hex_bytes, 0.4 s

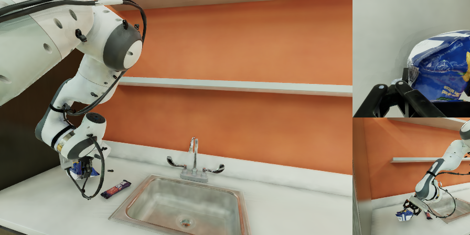R -423 389 765, -40 82 41, -55 -57 61, 69. Camera 454, 1 15 99, 100 -5 0

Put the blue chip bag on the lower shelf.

7E984A752800800800379
